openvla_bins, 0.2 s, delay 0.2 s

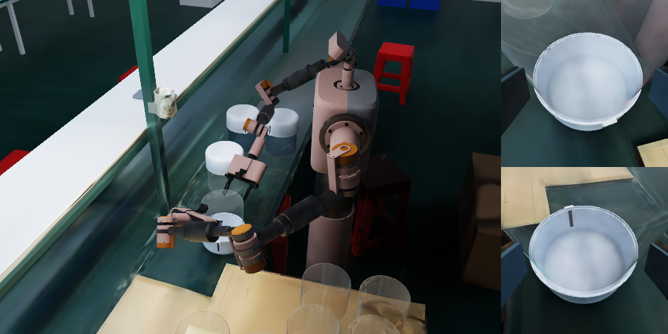R -63 111 1936, -41 87 -27, -86 -28 41, 78. L -149 193 1812, 40 9 91, 87 29 -41, 78. Camera 1360, 0 -83 -56

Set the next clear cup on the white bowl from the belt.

128 130 129 128 128 128 255 128 130 129 128 128 128 255
